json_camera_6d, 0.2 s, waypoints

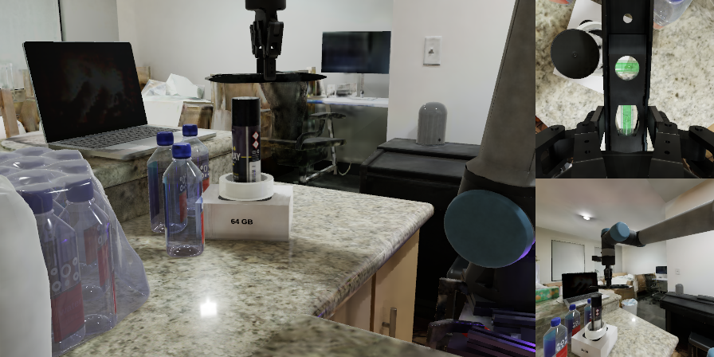R -3 -204 1001, 1 97 24, -30 -23 93, 37. Camera 325, 0 -97 -24
{"arm": {"position": [-0.003, -0.204, 1.001], "rotation": [-0.955, 0.077, -0.288, -0.298, -0.227, 0.927], "gripper": 0.037}}

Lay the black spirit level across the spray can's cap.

{"arm": {"position": [-0.039, -0.185, 0.931], "rotation": [-0.954, 0.077, -0.289, -0.299, -0.227, 0.927], "gripper": 0.000}}
